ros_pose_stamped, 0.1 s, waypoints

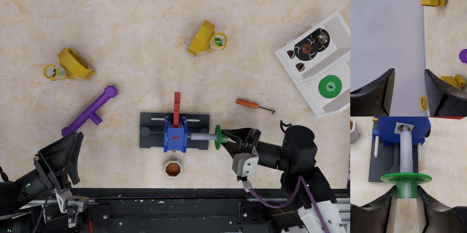R 263 -129 102, 16 90 -41, 96 -5 27, 28. L 281 234 203, 52 -85 -11, -19 1 -98, 45. Camera 401 23 783, -11 -3 -99, 0 -100 3
right_pose: {position: {x: 0.2626, y: -0.1293, z: 0.1018}, orientation: {x: -0.556, y: -0.631, z: -0.462, w: 0.281}}
right_gripper: {position: 0.0279}
left_pose: {position: {x: 0.2815, y: 0.2340, z: 0.2031}, orientation: {x: -0.258, y: 0.697, z: -0.656, w: 0.132}}
left_gripper: {position: 0.0447}

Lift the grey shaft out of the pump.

right_pose: {position: {x: 0.2605, y: -0.1216, z: 0.0975}, orientation: {x: -0.559, y: -0.631, z: -0.457, w: 0.282}}
right_gripper: {position: 0.0000}
left_pose: {position: {x: 0.2812, y: 0.2332, z: 0.2031}, orientation: {x: -0.256, y: 0.697, z: -0.657, w: 0.129}}
left_gripper: {position: 0.0454}
